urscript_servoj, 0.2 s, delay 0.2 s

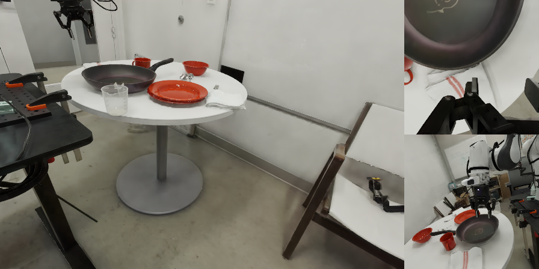R joints 25 4 2 -151 -9 168 -34, 421 225 188, 19 7 -98, -93 34 -15, 60. Camera 15 -763 336, 69 50 -52, 64 -76 11
servoj([0.4297, 0.0765, 0.0436, -2.6418, -0.1641, 2.9246, -0.6004])
rq_move(83)

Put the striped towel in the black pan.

servoj([0.6449, 0.3150, -0.1316, -2.4640, -0.5577, 3.0362, -0.3725])
rq_move(82)
